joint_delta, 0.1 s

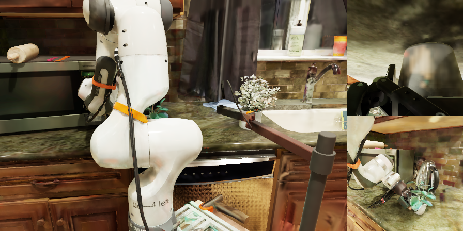R joints -34 13 17 -127 -64 108 139, 409 -334 28, -36 -74 -56, 90 -44 0, 86. Camera -439 325 435, 70 -64 -32, -68 -73 0

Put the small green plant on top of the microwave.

R494488499489501518488497
